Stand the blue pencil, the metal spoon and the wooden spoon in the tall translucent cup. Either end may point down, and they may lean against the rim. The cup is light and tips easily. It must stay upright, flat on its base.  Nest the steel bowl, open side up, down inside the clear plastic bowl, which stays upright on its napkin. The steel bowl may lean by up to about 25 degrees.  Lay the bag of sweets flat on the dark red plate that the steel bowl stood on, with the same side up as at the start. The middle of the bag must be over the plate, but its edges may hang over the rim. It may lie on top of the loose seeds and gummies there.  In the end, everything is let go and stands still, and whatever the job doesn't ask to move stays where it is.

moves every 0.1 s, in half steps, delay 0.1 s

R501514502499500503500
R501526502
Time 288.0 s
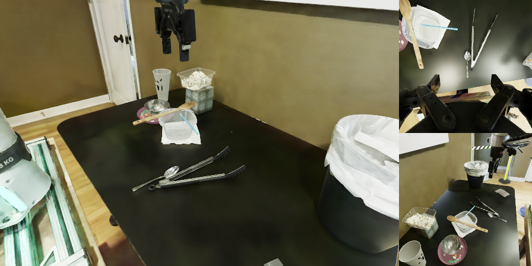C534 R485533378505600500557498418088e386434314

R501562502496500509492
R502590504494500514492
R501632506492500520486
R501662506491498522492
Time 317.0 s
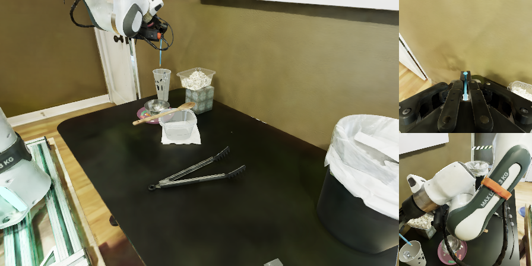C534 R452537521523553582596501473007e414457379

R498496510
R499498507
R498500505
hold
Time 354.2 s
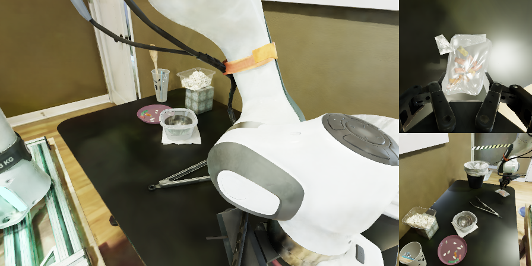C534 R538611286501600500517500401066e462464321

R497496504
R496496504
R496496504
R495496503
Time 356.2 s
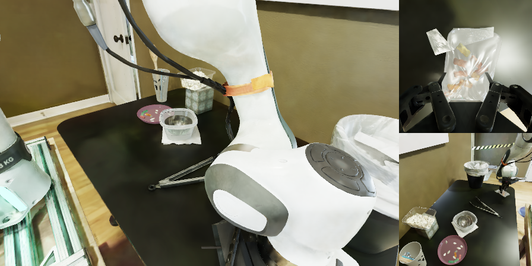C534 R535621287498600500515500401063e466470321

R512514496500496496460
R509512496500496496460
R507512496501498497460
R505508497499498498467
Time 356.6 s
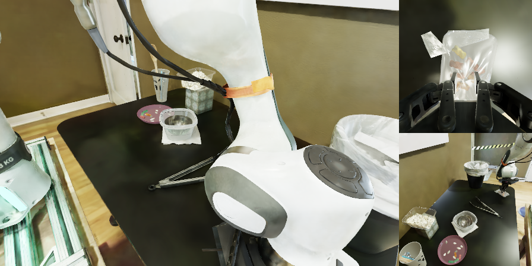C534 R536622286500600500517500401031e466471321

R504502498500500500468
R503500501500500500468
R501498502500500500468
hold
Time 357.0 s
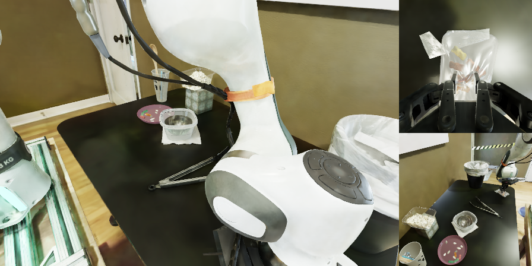C534 R537623286500600500517500401031e467472320

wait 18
R496488500
R493478499
R489454505
R484430508
R472408534503496501490
R461392556503494501490
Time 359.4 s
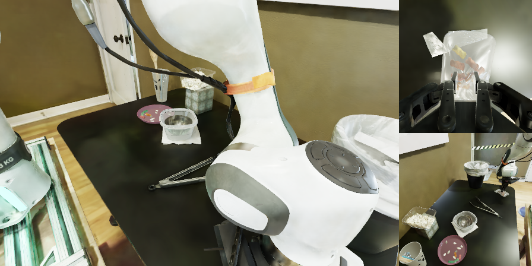C534 R537617287501600500517500402031e463467322

R445392595505490502490
R431398622505488502490
R417406647505486502490
R405414659505484502490
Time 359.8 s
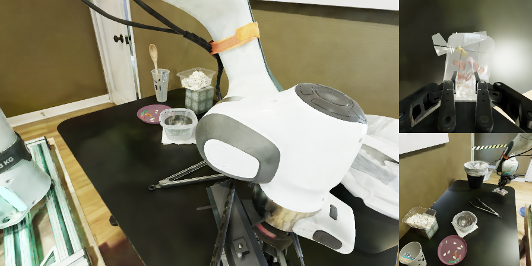C534 R532604303501600504524503403031e453456326

R398416663507482501490
R396416662507482501490
R397416659507480501490
R397416657505480502490
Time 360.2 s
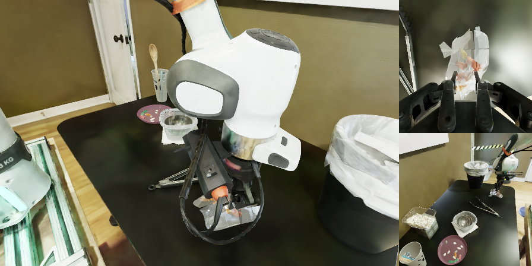C534 R520595326499600508532507406031e441446331

R397418655505480502490
R397422655505480502490
R396426653504478503490
R397430652502478504490
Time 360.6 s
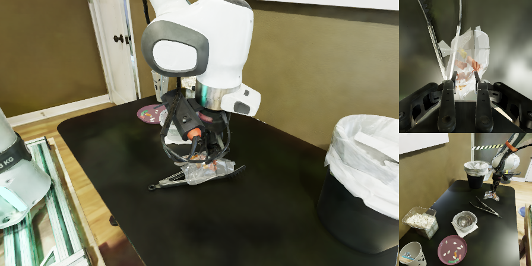C534 R506585352496599511543512410031e426439332

R400436653501478502490
R404440651498478501490
R405448653498476501490
R407456654496476500490
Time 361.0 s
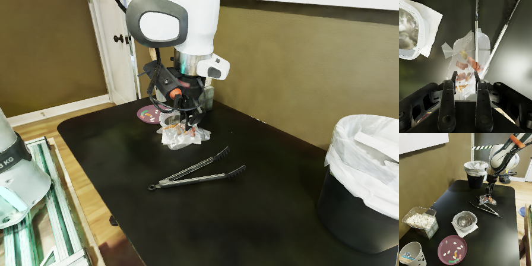C534 R491577378492599513554515417031e415436332

R411466657496474500490
R417474660495474498490
R424484666492474497490
R431496671492474497490
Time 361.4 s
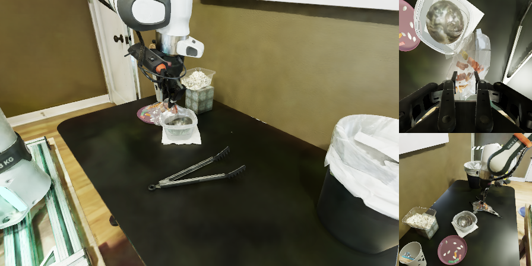C534 R472572405490599511566515427031e411435336

R437514677491472496490
R442530683491472496490
R448548687490472494490
R455560691491472491490
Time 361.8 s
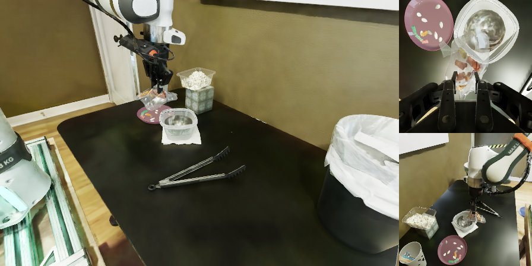C534 R459573430491599507578511438031e413438346

R460576692490472489490
R465586694492474488490
R476600675492476488490
R487608657492480488490
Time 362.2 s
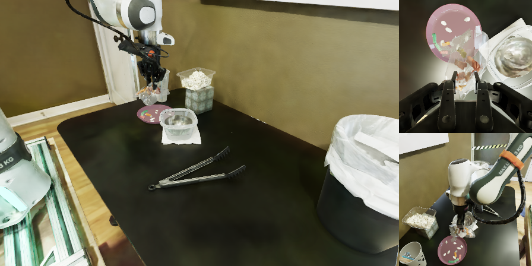C534 R450581452495600503586506449031e419446361

R506616618493486490490
R519620587496490491490
R531618552496496493490
R534614532499500494490
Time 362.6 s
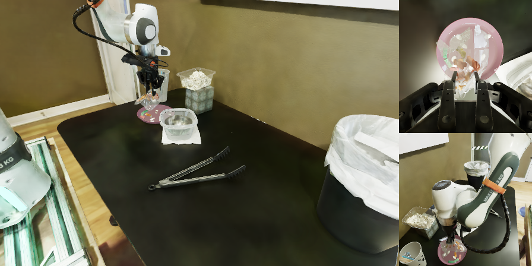C534 R446599468497600500591503458031e423460378

R531604522501502493490
R527594518501502493490
R521576519501502493490
R518564518504502494490
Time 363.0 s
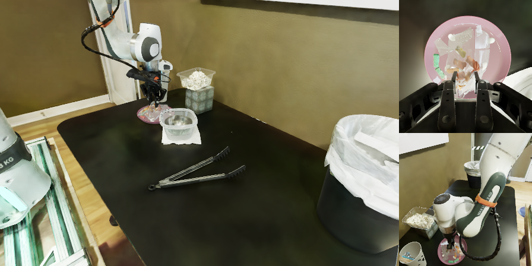C534 R448612468497600499591502458031e426468383

R515546517504502494490
R515536512504502494490
R515522512501502493490
R515514512501502493490
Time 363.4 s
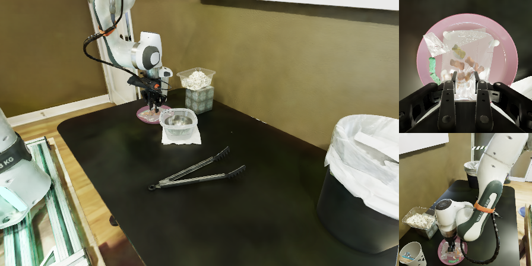C534 R448618467497600499591502458031e427472386

R516510514501502493490
R516508514502502495490
R516508514502502495490
R517510512502502495490
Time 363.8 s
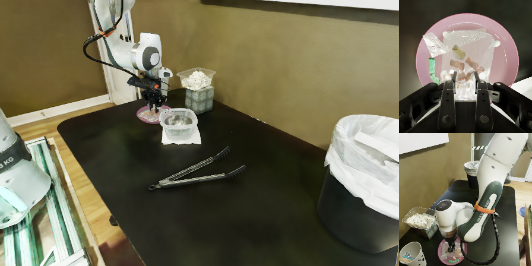C534 R448618468498600499591502458031e427472386

R514510511
R511508508
R505506506
R502502504
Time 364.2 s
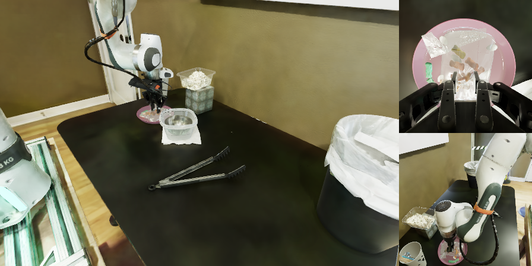C534 R450620469500600500590500457031e427474387

hold
hold
hold
hold
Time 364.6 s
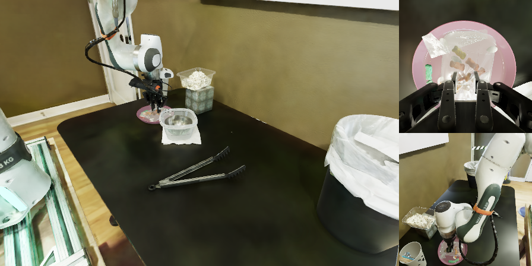C534 R450620469500600500590500457031e427474387

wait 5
R499498498500500500524
R499498498500500500524
R499498498500500500524
R499498498500500500516
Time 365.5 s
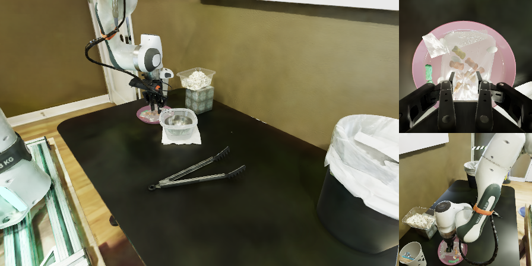C534 R450620469500600500590500457048e427474387

R499498498500500500507
hold
R498498496
R498498496
R498498496
R498498496
R498498496
R498498496
R497486495
R497474495
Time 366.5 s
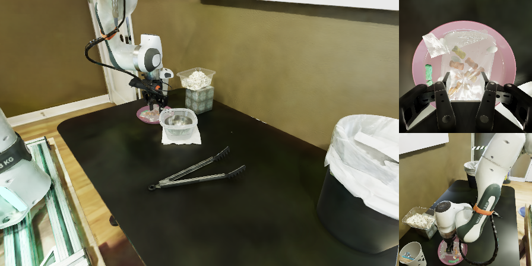C534 R450620469500600500590500457055e427473387

R497444490
R496418487
R494386483
R490364480
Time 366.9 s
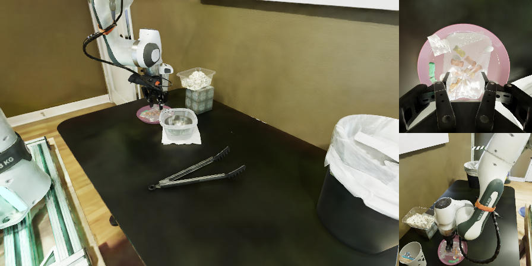C534 R450613470501600502590500457055e426469384

R489362483
R487368487496500504500
R489402492496500506500
R493432499497500508500
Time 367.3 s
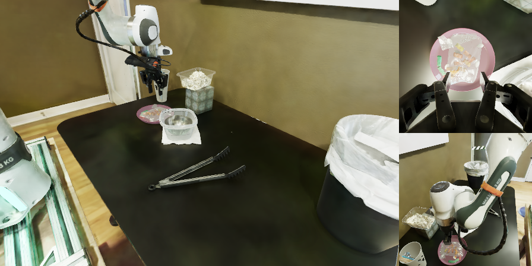C534 R450593469503600501590497457055e422459377

R493466499497500508500
R492490497497498508500
R492500497497498508500
R492502497497498508500
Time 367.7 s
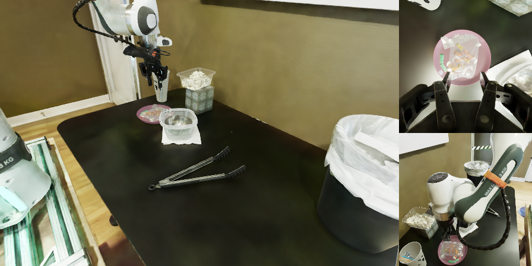C534 R451587469504600501590497457055e421455374

R493502499497498508500
R493502499497498508500
R494500501497498508500
R497500504
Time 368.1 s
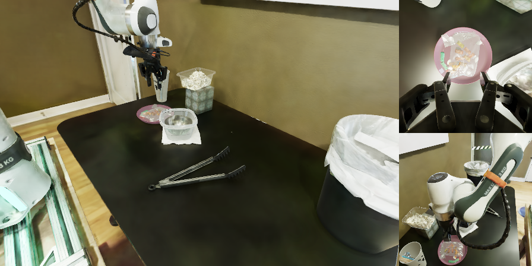C534 R450587469502600500590498457055e421455374

R499500507
R502500508
R502502508
R501506506
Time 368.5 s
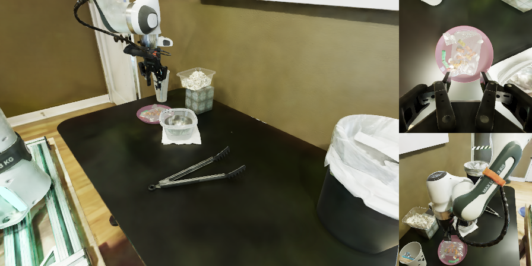C534 R449586469500600500590500457055e422455374

R500506504
R500506504
R501504502
hold
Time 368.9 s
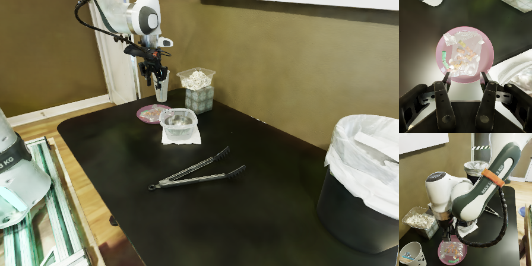C534 R449587469499600499590500457055e422456374

hold
hold
hold
hold
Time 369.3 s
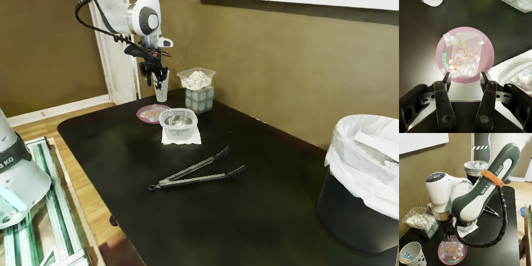C534 R450587469499600500590500457055e422456374

hold
hold
hold
hold
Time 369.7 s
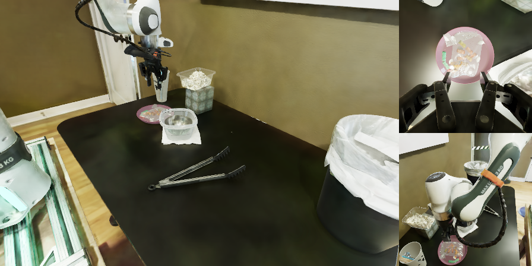C534 R450587469499600500590500457055e422456374

hold
hold
hold
hold
